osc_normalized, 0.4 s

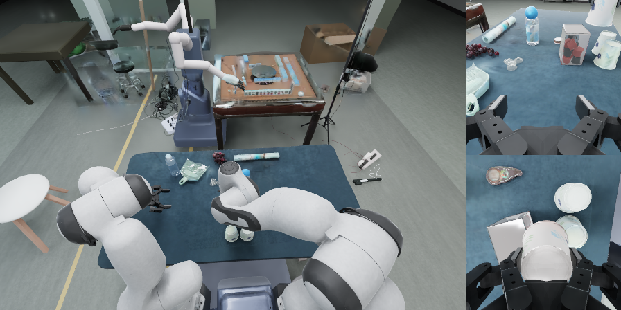R 349 44 194, -1 0 -100, -100 -8 1, 57. L 428 376 132, 26 -84 -47, -96 -29 0, 85. Camera -67 17 1117, 63 2 -78, 1 -100 -2

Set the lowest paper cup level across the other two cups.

[-0.218, -0.139, -0.113, 0.000, 0.000, 0.000, -0.33, 0.000, 0.000, 0.000, 0.000, 0.000, 0.000, -0.99]
